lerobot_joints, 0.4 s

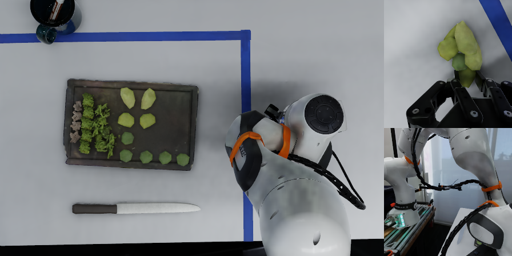R joints -21 41 -7 -120 11 161 9, 490 -270 12, 0 0 -100, 70 71 0, 35. Camera 450 -32 1117, 7 -1 -100, -15 -99 0
{"j1.pos": -20.8, "j2.pos": 40.7, "j3.pos": -6.9, "j4.pos": -120.3, "j5.pos": 10.7, "j6.pos": 161.3, "j7.pos": 8.6, "grip.pos": 39}

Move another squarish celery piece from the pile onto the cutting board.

{"j1.pos": -20.2, "j2.pos": 37.9, "j3.pos": -7.6, "j4.pos": -121.5, "j5.pos": 10.3, "j6.pos": 159.8, "j7.pos": 8.9, "grip.pos": 0}
